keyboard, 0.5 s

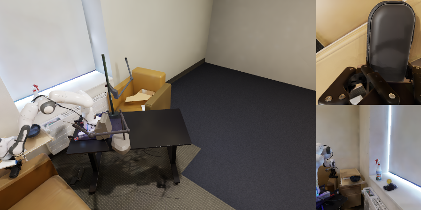R -1238 1398 1031, -1 100 1, -94 0 -33, 58. Camera 1367, 0 57 82, 100 0 0

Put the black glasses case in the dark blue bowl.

> a6 r87 w27 x40
